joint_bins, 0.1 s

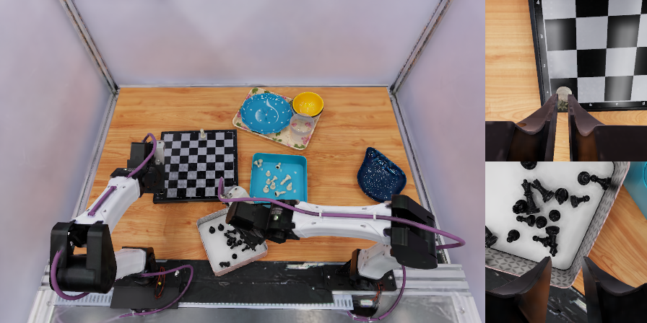R joints 76 87 60 -39 15 28, 105 0 92, 35 31 -88, 71 -71 3, 32. L joints -2 71 37 -26 -2 -1, 264 300 58, 50 1 -86, -1 -100 -2, 10. Camera -169 11 958, 51 2 -86, 2 -100 -2

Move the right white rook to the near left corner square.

128 128 127 129 128 128 93 128 128 128 128 128 128 0
